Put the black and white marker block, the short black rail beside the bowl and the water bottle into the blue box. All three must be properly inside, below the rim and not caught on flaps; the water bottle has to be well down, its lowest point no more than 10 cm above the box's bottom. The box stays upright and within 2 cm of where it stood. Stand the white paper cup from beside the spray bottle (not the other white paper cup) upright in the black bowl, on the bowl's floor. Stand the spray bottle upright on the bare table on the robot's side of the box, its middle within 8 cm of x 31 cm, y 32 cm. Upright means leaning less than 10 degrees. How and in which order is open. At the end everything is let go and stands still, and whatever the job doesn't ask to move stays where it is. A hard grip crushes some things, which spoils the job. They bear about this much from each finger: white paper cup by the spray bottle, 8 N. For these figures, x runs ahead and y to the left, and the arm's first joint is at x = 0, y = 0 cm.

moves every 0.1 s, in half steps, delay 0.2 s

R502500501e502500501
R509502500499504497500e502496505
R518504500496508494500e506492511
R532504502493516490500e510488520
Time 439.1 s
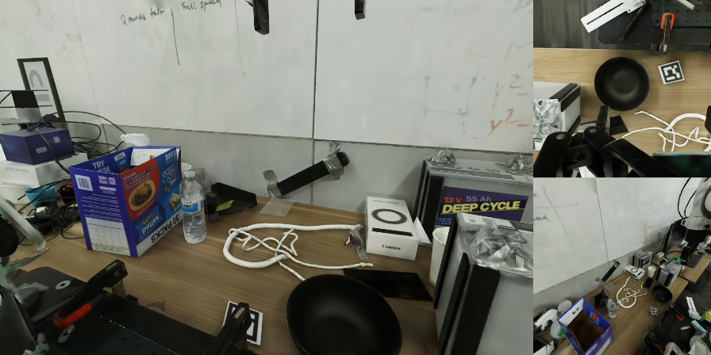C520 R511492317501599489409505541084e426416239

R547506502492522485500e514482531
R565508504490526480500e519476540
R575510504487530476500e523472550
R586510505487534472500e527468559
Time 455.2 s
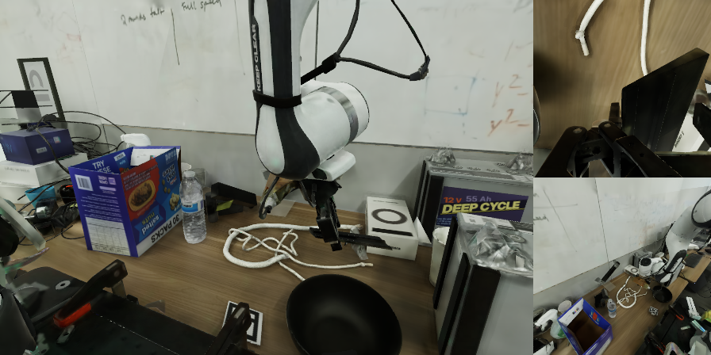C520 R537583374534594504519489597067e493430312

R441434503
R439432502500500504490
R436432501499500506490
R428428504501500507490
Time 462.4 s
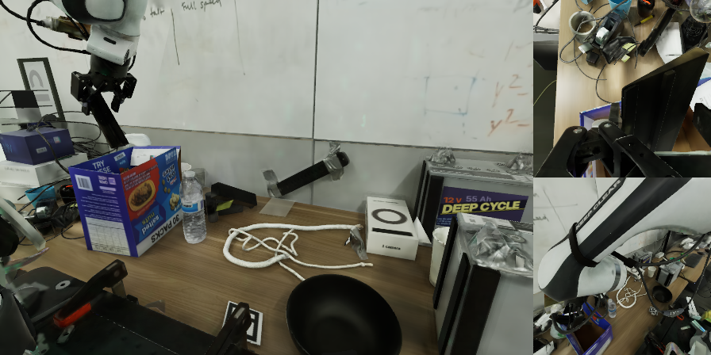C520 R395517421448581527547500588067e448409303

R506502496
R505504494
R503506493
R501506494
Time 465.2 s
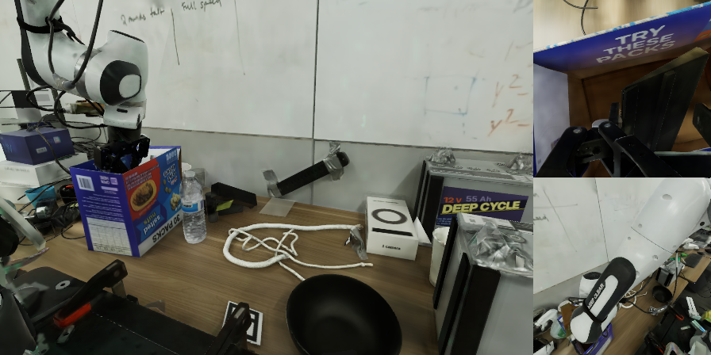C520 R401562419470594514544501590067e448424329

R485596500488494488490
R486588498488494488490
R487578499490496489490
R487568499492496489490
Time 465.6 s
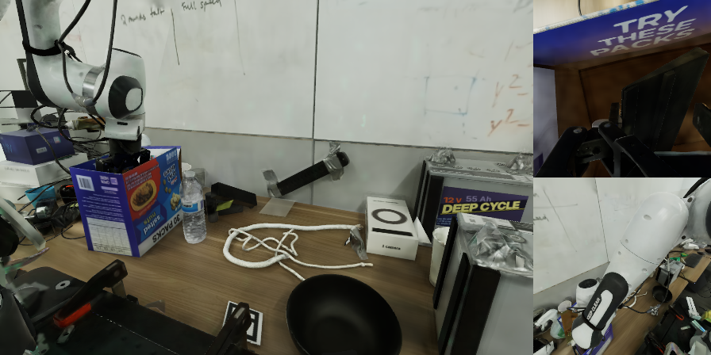C520 R401571419474596510543502590067e445429334

R490562498492496489490
R489560495492496489490
R492558494493496490490
R493558492493496490490
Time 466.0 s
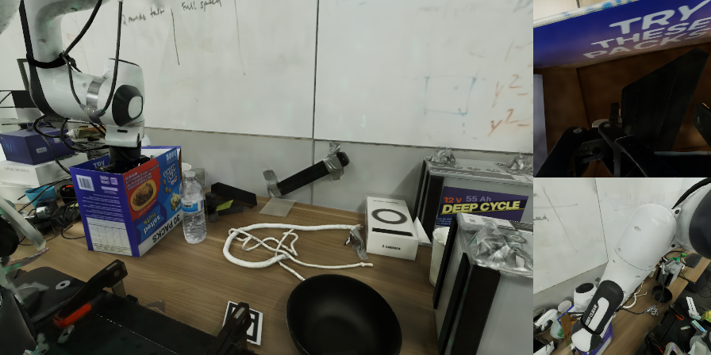C520 R400576419476597507542503591067e443432337

R493560492493496490490
R493554492493498490490
R493550492495498491490
R493544492494498493490
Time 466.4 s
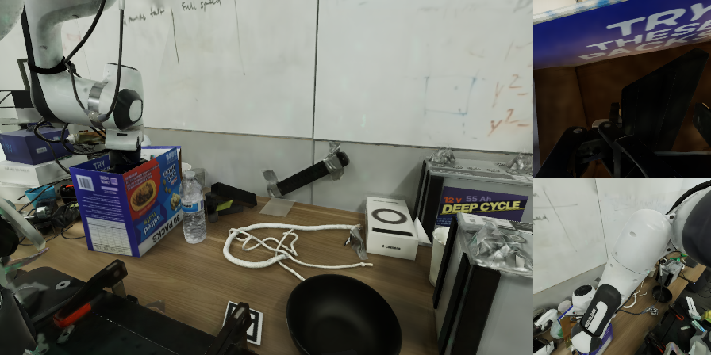C520 R400578419478597506541504591067e442433339

R495540491494498493490
R495540491494498493490
R496540489494498493490
R495536491496498494490
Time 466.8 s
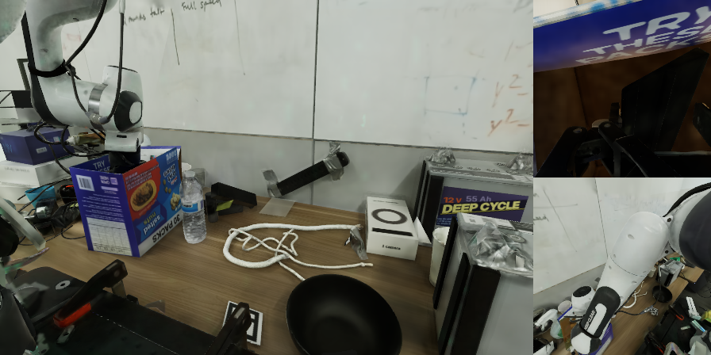C520 R399579419479598505541504591067e441435340

R495526496
R497512501
hold
R503494504
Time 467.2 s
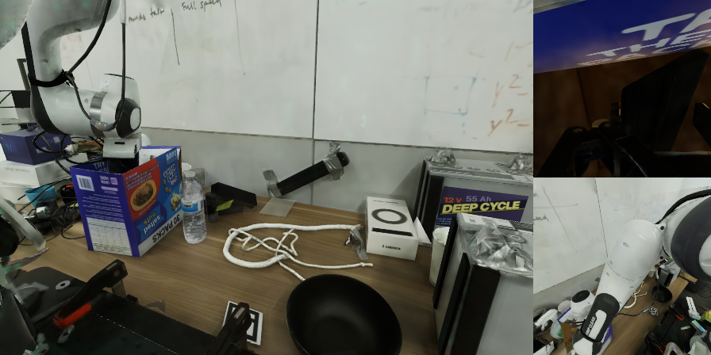C520 R399585418481598503541505591067e440437341

R502494501
R502494496
R503496495
R501496494
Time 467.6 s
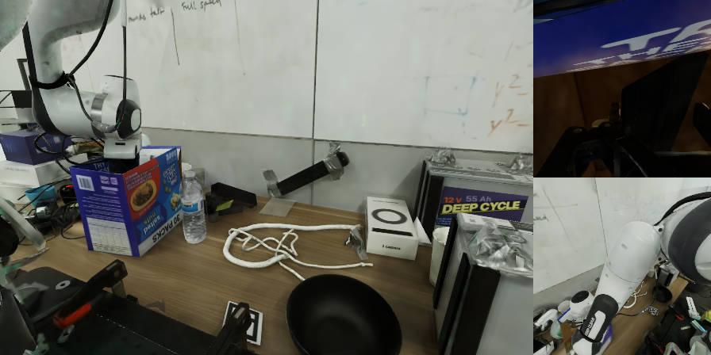C520 R399584419481598504541504591067e440438342

R501496494
R501496494
R503496495
R501496494
R503496495500500500514
R503496495500500500507
R502496496500500500507
R501496498
hold
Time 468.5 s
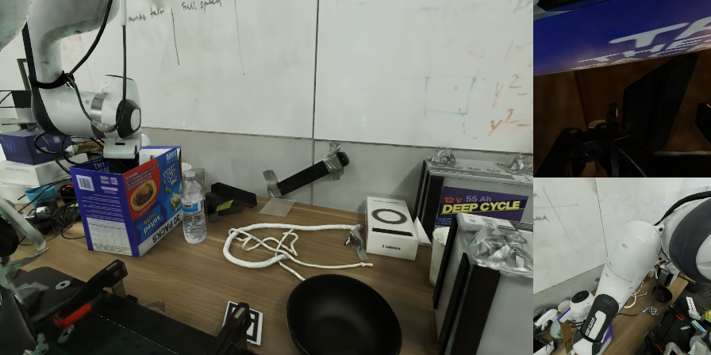C520 R399584419482598504541504591074e440437342

hold
hold
hold
hold
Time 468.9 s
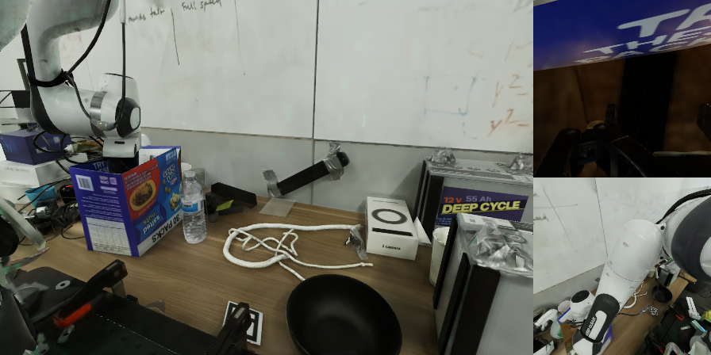C520 R399584418482598504541504591073e440436341

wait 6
R503456508
R508412517
R514368522
R517340526
R519332525
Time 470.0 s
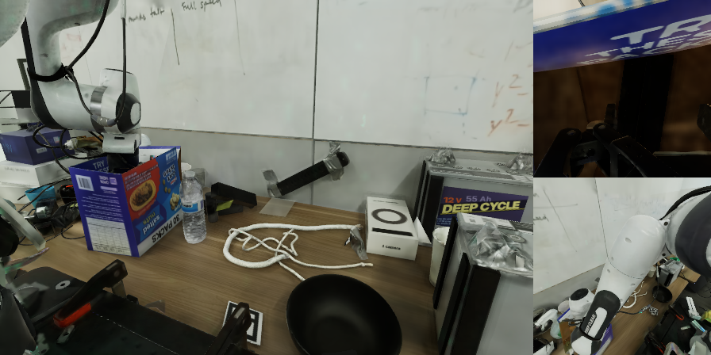C520 R399576420481598503541505591073e442433338

R517334521
R524354505501494498500
R532372493501488498500
R546412468500478496511
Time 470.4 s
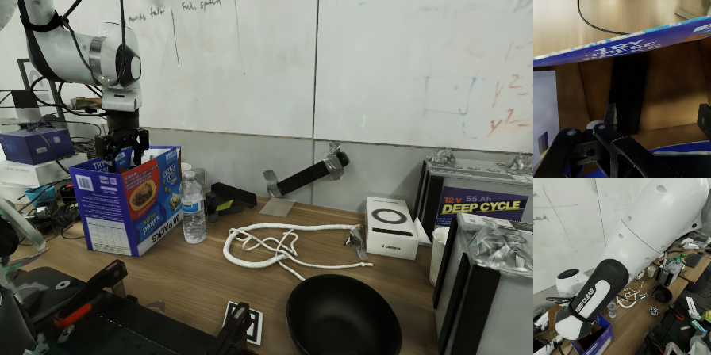C520 R403552424482598504540504591073e444423328

R557444449501468494510
R560468438502466492508
R564484429502462492500
R566490425502458490500
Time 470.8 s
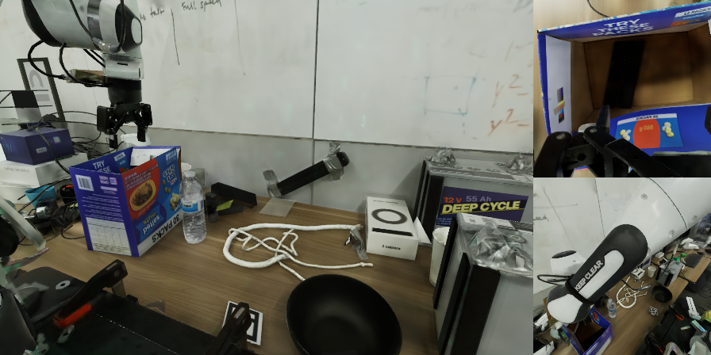C520 R411540420486599502531503595084e446416319

R558492432502460490500
R559496430502458490500
R559498430502454490500
R550500440502460492500
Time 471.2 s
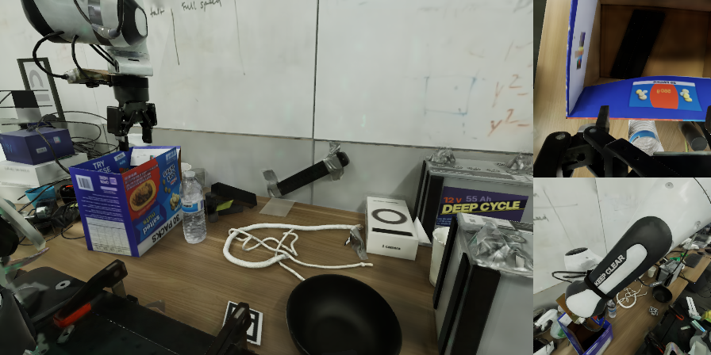C520 R420541410491600499514502599084e447412312

R552504440502458492500
R555508440502454492500
R544508452503460493500
R547512451503458493500
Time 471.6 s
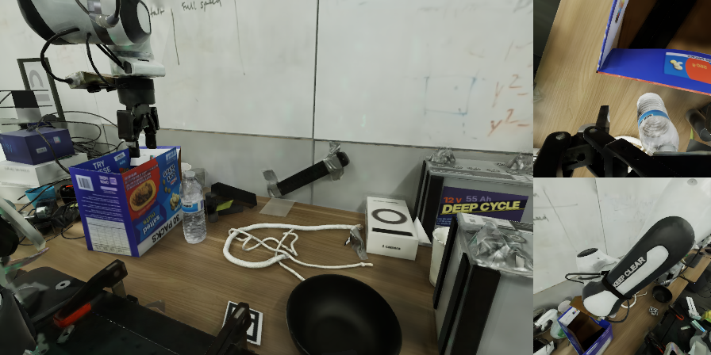C520 R429543400496600496495504600084e447410306

R549518452503454493500
R538514465504460495500
R541518464503458495500
R545522461503454493500
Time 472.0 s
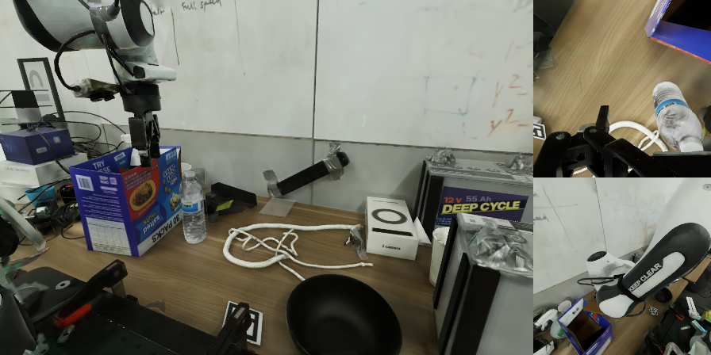C520 R437547390502600492475508596084e447408303

R535516472504462495500
R539522468503458495500
R543526465500452496500
R549532461498446495500
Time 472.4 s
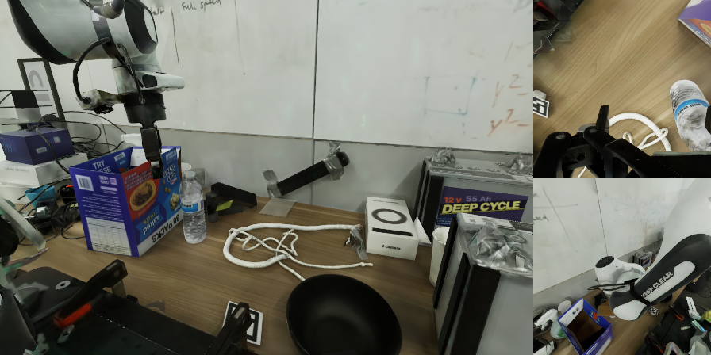C520 R443551384508599491460512591084e447408301

R551536458498444495500
R548540458496442494500
R545542461495442496500
R538542465493442497500
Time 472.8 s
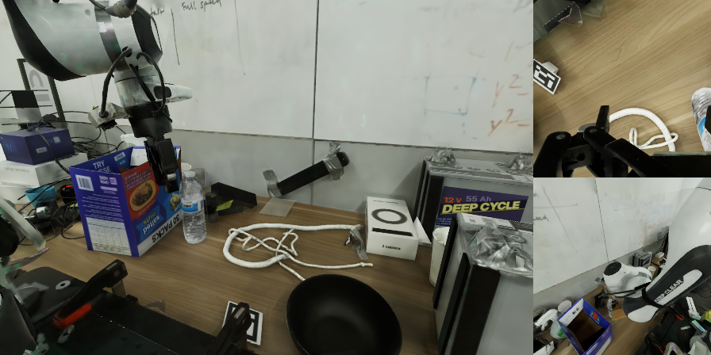C520 R451557375516598488440519578084e448408301

R537544469490442498500
R533548471487442499500
R532550475487442500500
R528550478486444502500
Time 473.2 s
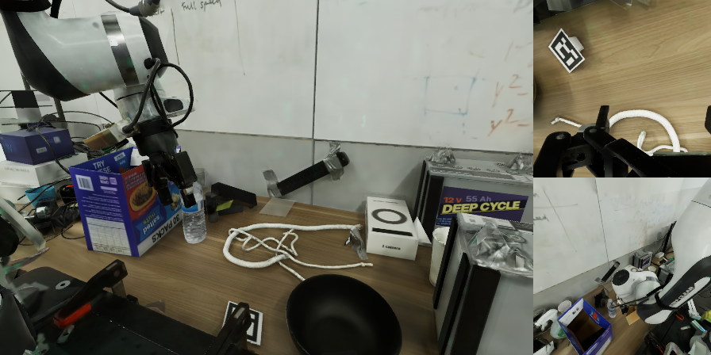C520 R458563367525596487423528557084e450409303

R525550479483444503500
R523548480483444503500
R522548482481444502500
R520546481479446503500
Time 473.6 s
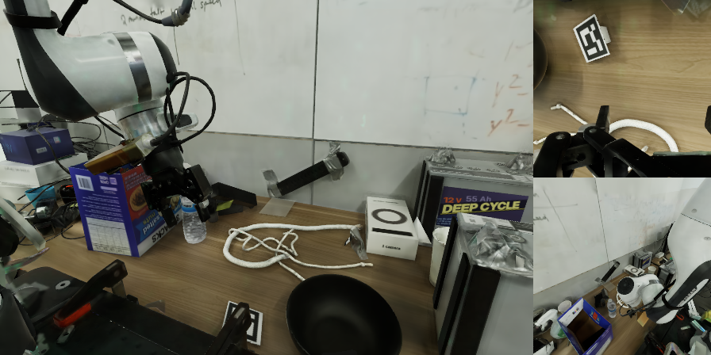C520 R464569361532593485412536532084e453410307

R519544482477448502500
R521542483475448502500
R524540482473448501500
R525538485471448500500
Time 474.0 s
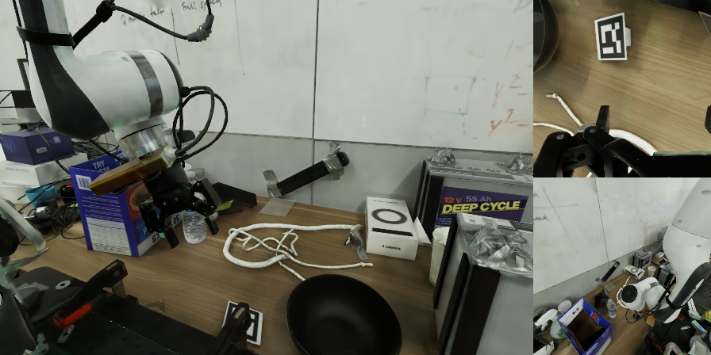C520 R468575356538591483408539505084e456413312

R526536488471448500500
R524536491470448499500
R522534495470448499500
R520534496467450500500
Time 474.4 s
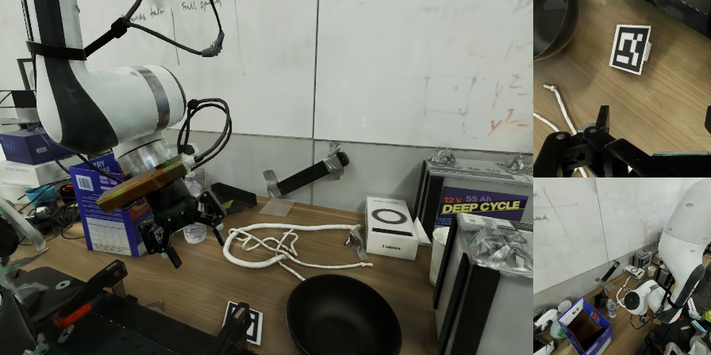C520 R472580350544588481411540477084e458416316

R519532498467450500500
R517530497464450501500
R514528498464450501500
R513526500462452500500
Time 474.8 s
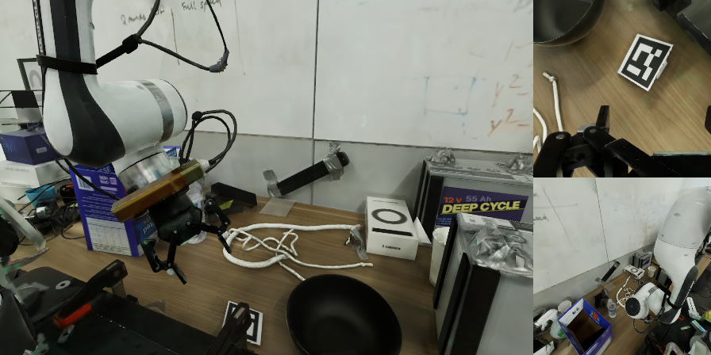C520 R475583347550584479420535451084e459419321

R513526501462452500500
R510524502462452500500
R508522502460454501500e487530542
R508520502460454501500
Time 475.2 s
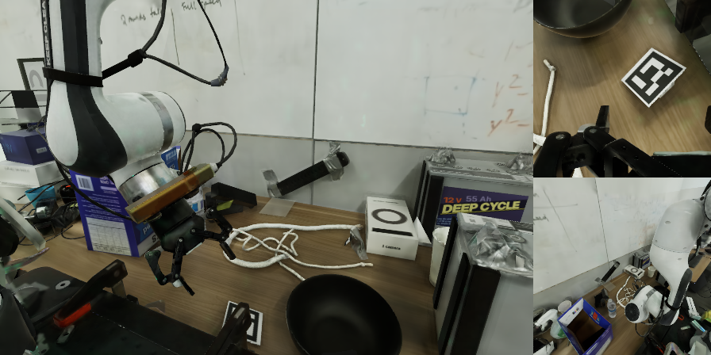C520 R478585344557579476434526429084e460422325

R507518503460456501500
R507516503457456502500
R509516504457456502500
R509514504455458501500
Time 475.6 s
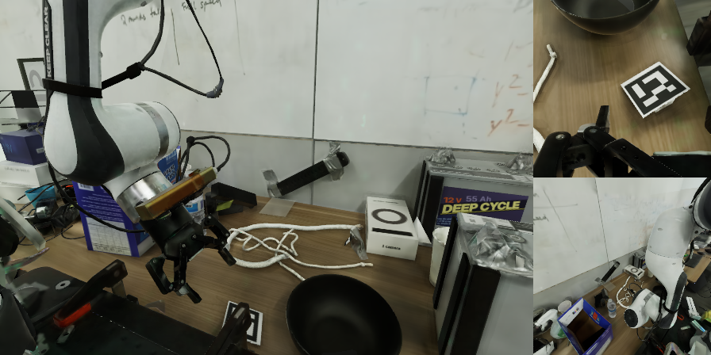C520 R480587343563574474451512414084e459425329

R507514503455458501500
R502514505468470503500
R496514509479480503500
R495512511488488503500
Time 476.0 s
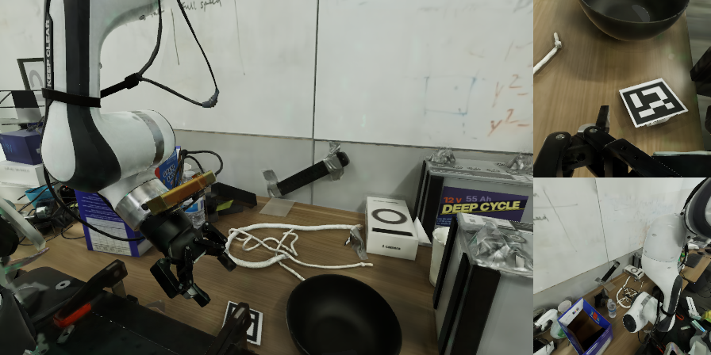C520 R482587341568568473467495406084e458427332

R497510512492492503500
R496510514492494503500
R497508512494494504500
R496508509495496502500
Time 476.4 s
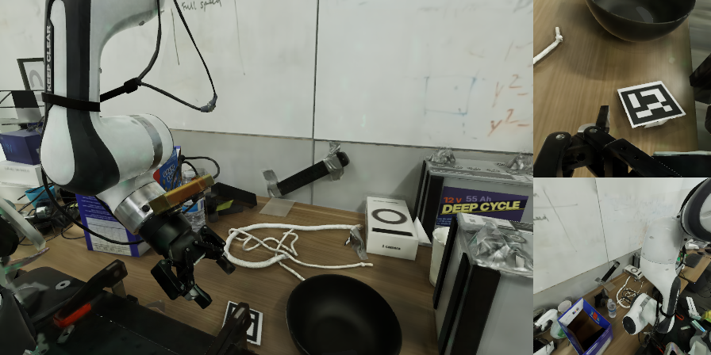C520 R482587341569567473471491405084e458429333

R496506505
R497504501
hold
R500500496
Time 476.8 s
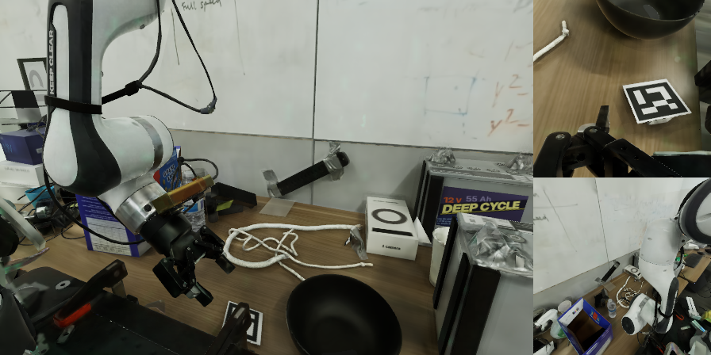C520 R481589343569567473473489404084e457429334

R498498495
R497498496
R496498498
hold
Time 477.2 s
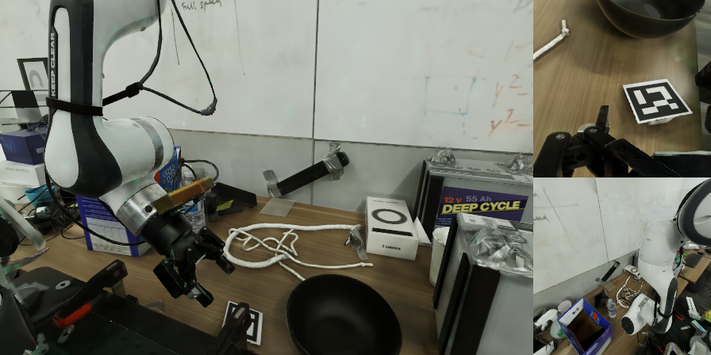C520 R481589343569567472473489404084e457430335

hold
hold
R505520489499498502500
R512536479
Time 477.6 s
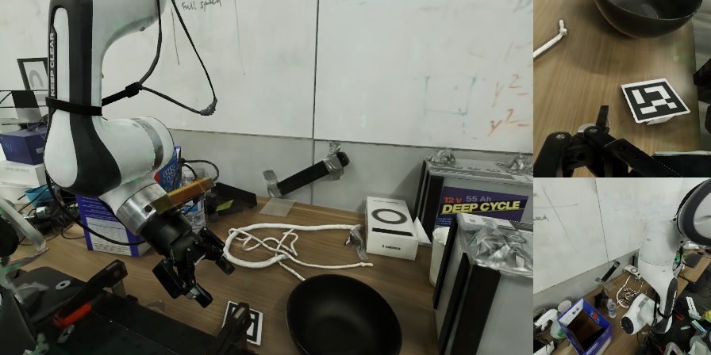C520 R481589342569567472472489405084e457430335

R517548473499496502500
R521554474
R517554482
R514548489504496502500
R510542493505498503500
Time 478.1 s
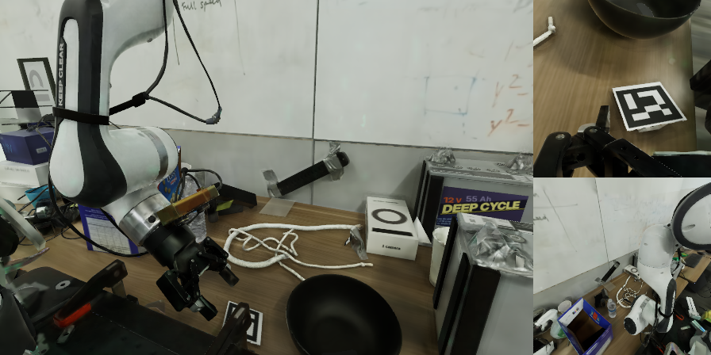C520 R484593338569566471473485405084e459434338

R510536498507498503500
R509532500508498502500
R510530498508500502500
R510530498508500502500
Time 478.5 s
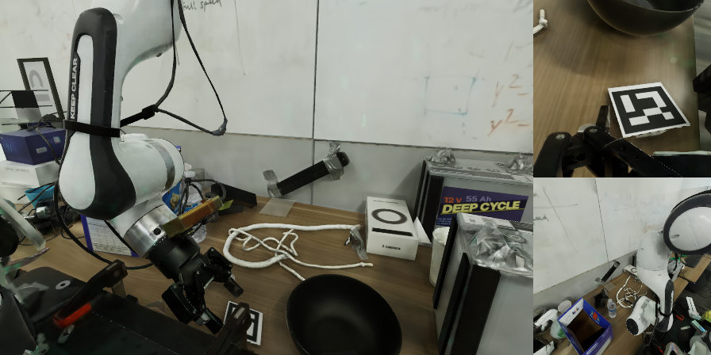C520 R486597336570566471474484405084e460437340

R508528497507500503500
R504524500507500503500
R502520501507500503500
R499518502507500503500
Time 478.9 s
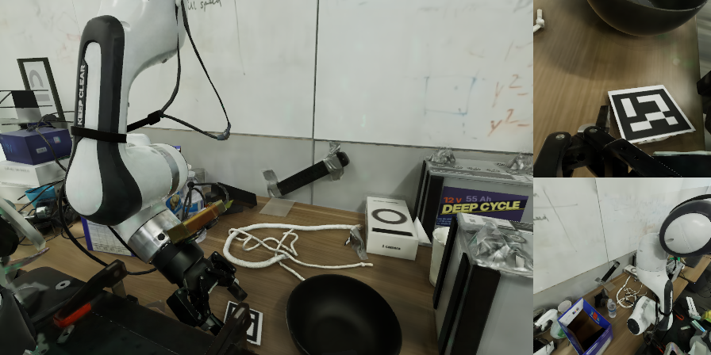C520 R488599336570565470474484405084e460438341

R499518502507500503500
R499516502507500503500
R500514500505500503500
R500510500
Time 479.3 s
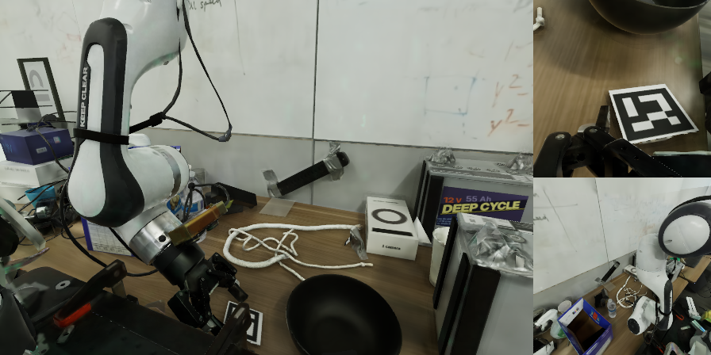C520 R488600336569566472475486404084e461439342

R500506500
hold
hold
hold
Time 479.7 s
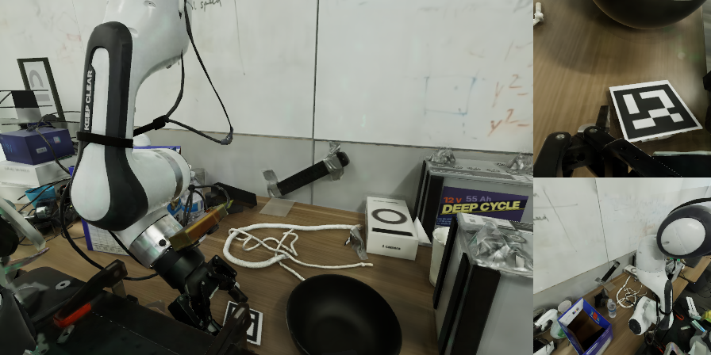C520 R488601336569567473474487404084e461440342

hold
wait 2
R498498499500500500460
R498498499500500500460
R498498499500500500460
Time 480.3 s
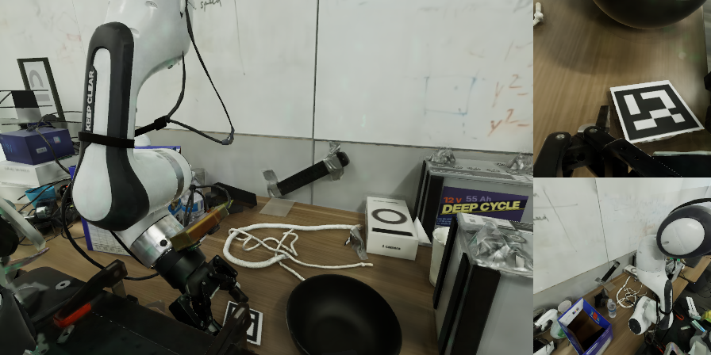C520 R488601336569567472474487404082e462440342

R498498499500500500460
R498498499500500500460
R498498499500500500460
R498498499500500500460
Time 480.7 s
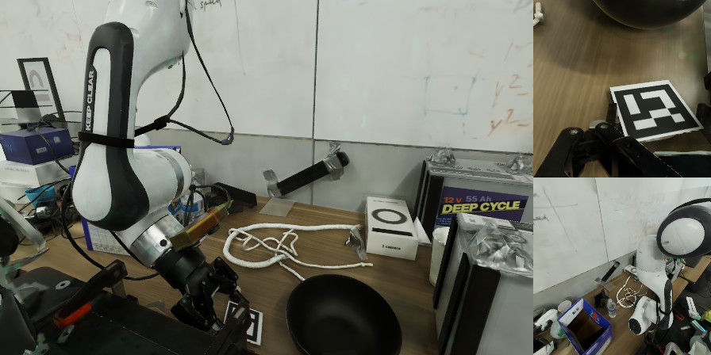C520 R488601336569567473474487404071e462440342

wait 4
R502490525
R505482551
R492456574503500504490
R481428584501500507490
R463398584503500512490
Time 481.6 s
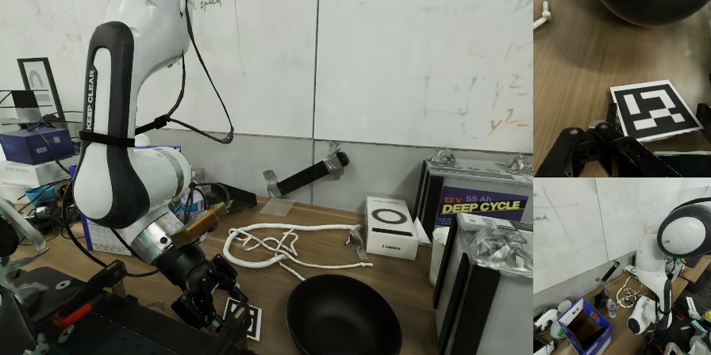C520 R487600341568568474475489404071e461438340

R453378582504498515490
R444368578505498518490
R437366568504498520490
R433368563504498520490
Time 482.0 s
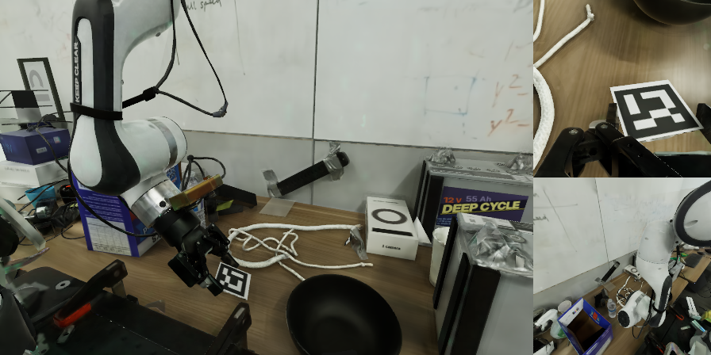C520 R480588356564574477475491404071e459429333

R431374563504498520490
R426380565506498520490
R423384566506498520490
R420390571504498520490
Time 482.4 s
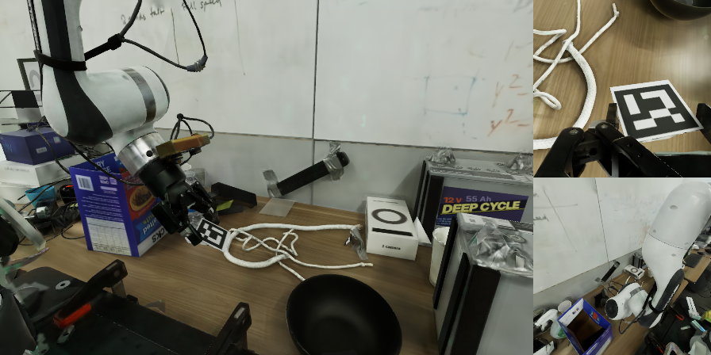C520 R468570367557580480476493403071e454418320

R418392576504498520490
R413398577502498519490
R411402577501498516490
R415416568500498515490
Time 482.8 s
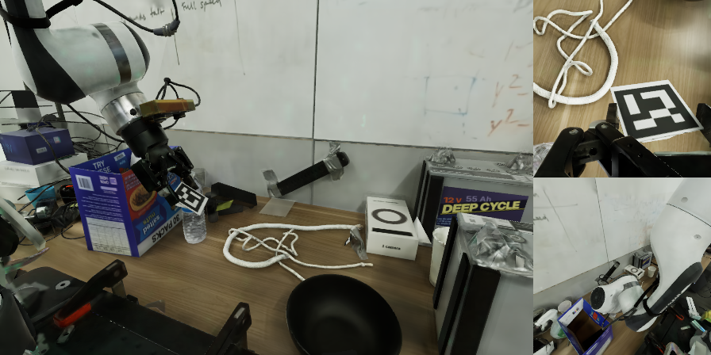C520 R455555380548586485477496403071e449412311

R419428559499498513490
R425438551497500512490
R445456532495500511490
R443460533495500511490
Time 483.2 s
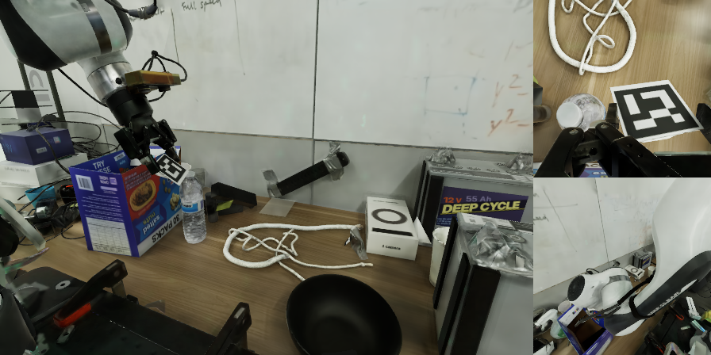C520 R444544390543590489478499403071e446410308

R437462537495498511490
R427460543495498511490
R437470535493498510490
R432474537492498512490
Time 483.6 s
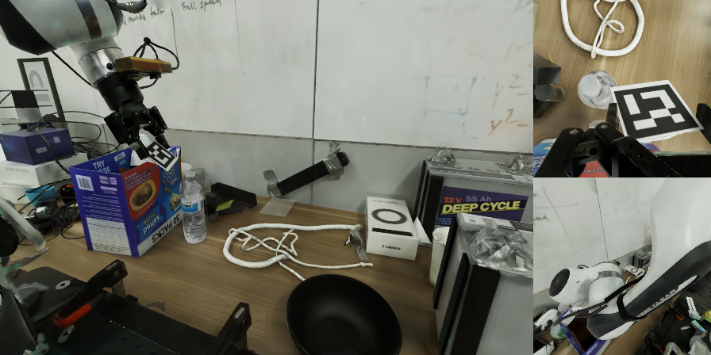C520 R437538397540591492478501402071e445411308

R426478540492500512490
R418476548493500514490
R430482536492500512490
R427484539492500512490
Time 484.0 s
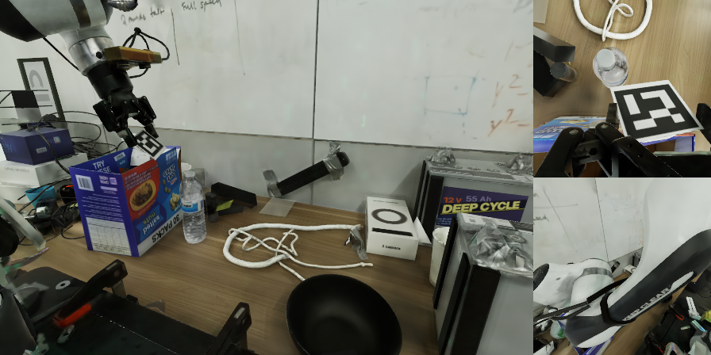C520 R428533403537593494479502402071e444412311

R423488541494500513490
R412486547494500513490
R428492535492502512490
R423498537494504513490
